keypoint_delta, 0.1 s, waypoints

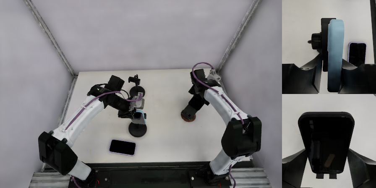R 335 743 490, 50 73 46, 69 -1 -73, 76. L -54 694 350, 71 71 -6, -12 3 -99, 24. Camera 904, -2 82 57, 100 2 0

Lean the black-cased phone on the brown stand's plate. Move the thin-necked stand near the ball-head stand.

R502497506536490478479493535 L505508507517486530511485482
